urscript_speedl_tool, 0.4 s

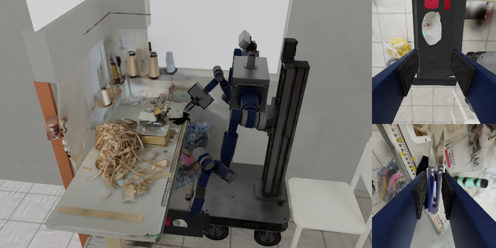R 12 1118 1810, -63 78 8, -68 -59 43, 18. L 32 1204 1034, -21 98 3, 13 0 99, 43. Camera 1232, 0 56 83, 100 0 0

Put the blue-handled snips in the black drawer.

speedl(in_tool([0.037, -0.015, 0.007, 0.07, 0.11, 0.13]), a=5) # right
rq_move(255) # right
speedl(in_tool([0.000, 0.000, 0.000, 0.00, 0.00, 0.00]), a=5) # left
rq_move(130) # left
